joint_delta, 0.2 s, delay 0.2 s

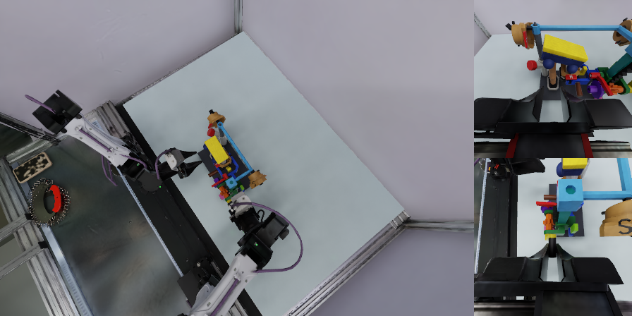R joints 11 79 51 -40 -57 -63, 240 -130 137, 4 85 -52, 100 -5 -2, 16. L joints -73 72 22 23 -69 -24, 221 103 136, 99 -4 -15, -4 -100 -1, 36. Camera 217 -169 955, 15 21 -97, 81 -59 0

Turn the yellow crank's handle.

R484555523526493472484 L500500500500500500501
